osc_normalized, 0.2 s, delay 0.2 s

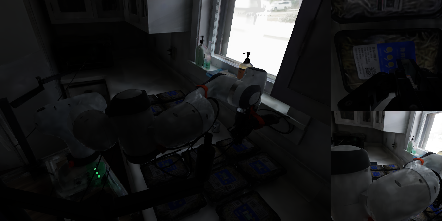R 566 -396 109, -2 -2 -100, -95 32 1, 16. Camera -92 -675 673, 54 66 -53, 78 -63 0

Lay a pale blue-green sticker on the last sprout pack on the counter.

[0.001, -0.004, -0.001, 0.002, -0.001, 0.006, 0.99]
